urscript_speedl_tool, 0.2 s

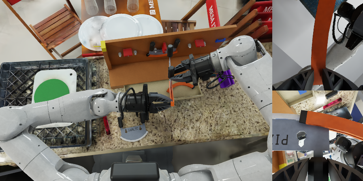R 154 639 269, -82 56 -10, -8 -29 -95, 24. L 135 623 150, 99 -15 -4, -7 -65 76, 18. Camera 974, 1 95 30, 100 -1 0

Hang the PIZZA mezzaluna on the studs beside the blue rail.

speedl(in_tool([0.000, 0.000, 0.000, 0.00, 0.00, 0.00]), a=5) # right
rq_move(255) # right
speedl(in_tool([0.115, 0.002, -0.001, -0.01, 0.00, 0.36]), a=5) # left
rq_move(255) # left
